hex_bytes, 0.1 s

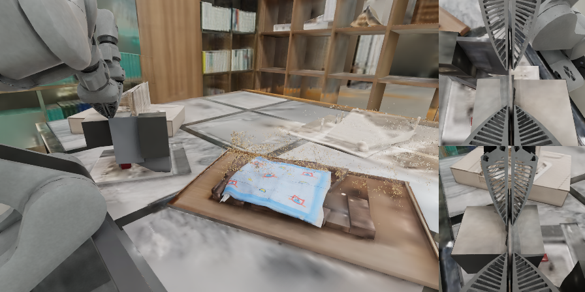R -369 213 784, -18 72 67, 97 0 26, 4. L -391 216 864, 11 88 -46, -97 -1 -26, 4. Camera 433, 0 39 92, 100 0 0

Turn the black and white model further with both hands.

8047EC81B7CD7F483CFFF7E78008067D77FF839FFF
